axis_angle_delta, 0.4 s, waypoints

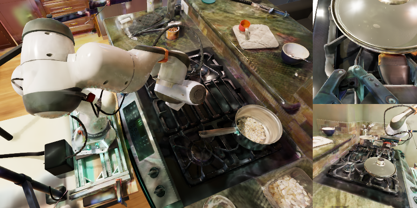R 394 72 75, 1 74 -67, 100 -2 0, 67. Camera 122 -515 840, 18 54 -82, 95 -32 0

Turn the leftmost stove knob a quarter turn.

position: -0.6 -1.9 6.0; rotation: 0.09 -0.13 -0.99 0.7; gripper: 4.0
